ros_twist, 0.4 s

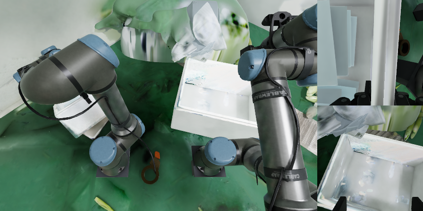R 323 -373 686, 47 -1 -88, 1 -100 1, 88. L 312 411 357, -42 -43 -80, -56 -58 60, 25. Camera -194 17 1204, 49 -1 -87, 0 -100 0

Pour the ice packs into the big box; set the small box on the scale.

right_twist: {linear: {x: -0.017, y: -0.021, z: 0.018}, angular: {x: 0.00, y: 0.00, z: 0.00}}
right_gripper: {position: 0.088}
left_twist: {linear: {x: 0.000, y: 0.000, z: 0.060}, angular: {x: -0.26, y: 0.24, z: 0.00}}
left_gripper: {position: 0.000}
